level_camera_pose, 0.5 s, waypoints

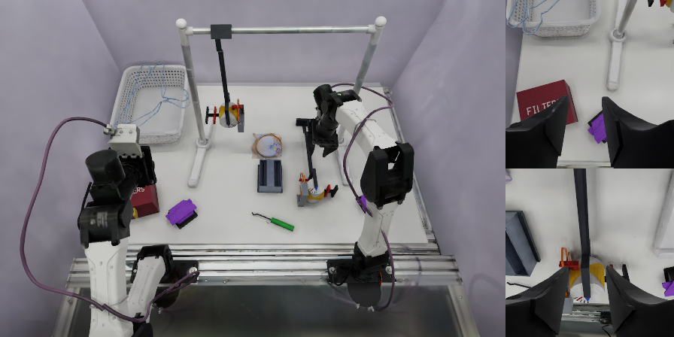R 222 840 546, -6 99 14, 100 7 -2, 42. L -284 662 395, -2 43 90, 100 0 2, 39. Camera 956, 0 87 50, 100 0 0
R555710386494599514600507498042 L429665349498543590600500502039

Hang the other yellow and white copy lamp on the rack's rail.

R554714385494599513600506499042 L429665349498543590600500502040
